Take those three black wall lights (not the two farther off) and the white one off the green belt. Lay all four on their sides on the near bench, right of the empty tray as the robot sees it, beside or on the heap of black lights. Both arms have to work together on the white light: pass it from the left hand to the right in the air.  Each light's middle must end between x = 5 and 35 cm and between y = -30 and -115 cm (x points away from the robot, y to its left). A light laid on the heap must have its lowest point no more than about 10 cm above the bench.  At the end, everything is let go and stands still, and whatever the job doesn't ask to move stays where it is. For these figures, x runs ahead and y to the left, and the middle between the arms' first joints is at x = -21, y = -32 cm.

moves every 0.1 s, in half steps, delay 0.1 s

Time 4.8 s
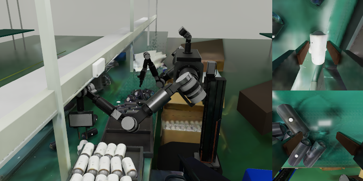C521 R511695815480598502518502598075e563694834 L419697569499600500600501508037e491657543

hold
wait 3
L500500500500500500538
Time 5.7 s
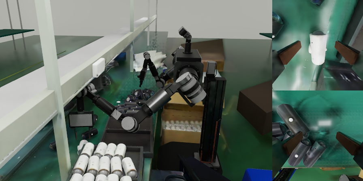C521 R511695815480598502518502598075e563694834 L419697569499600500600501508074e491658543

hold
L502516498
L503532495
L504546497
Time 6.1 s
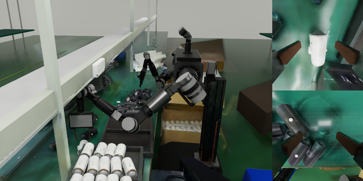C521 R511695815480598502518502598075e563694834 L419699569499600500600501508074e492659543

L502554500
L504542499
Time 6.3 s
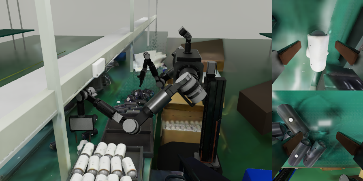C521 R511695815480598502518502598075e563694834 L419706568499600500600501508074e494662543

L502530500
L500516500500500498461
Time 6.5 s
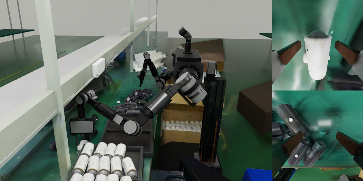C521 R511695815480598502518502598075e563694834 L420709568499600500600501508074e494663543

L502504500500500498461
L500500500500500500483
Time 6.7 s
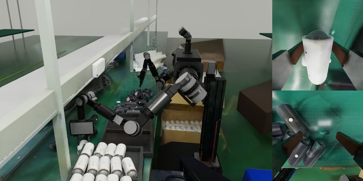C521 R511695815480598502518502598075e563694834 L420710568500600500600500508052e494664543

L500500500500500500485
L500500500500500500485
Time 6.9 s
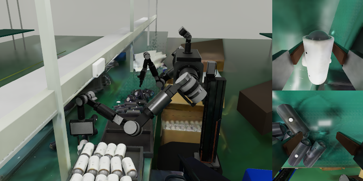C521 R511695815480598502518502598075e563694834 L420710568500600500600500508052e494663543

L500500500500500500485
L500474500
L500448500
L498440500
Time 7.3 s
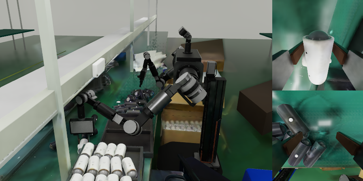C521 R511695815480598502518502598075e563694834 L420705568500600500600500508052e493661543

L498440500
L498464500
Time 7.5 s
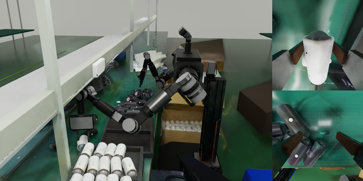C521 R511695815480598502518502598075e563694834 L420698568500600500600500508052e492659543

L498490500
hold
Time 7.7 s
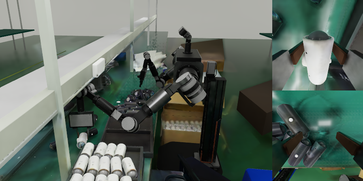C521 R511695815480598502518502598075e563694834 L420697568500600500600500508052e491658543

hold
R496492482500494502500 L514500516500488500490
R491486465501488504500 L529500532500476500490
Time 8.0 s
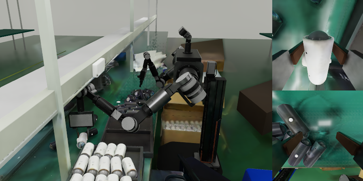C521 R511694814480598502516502599075e561694833 L421697570500600500599500513052e492659544

R481474438501476506500 L551502560500460498490
R474462415501466508500e444476474 L570502581499446496490
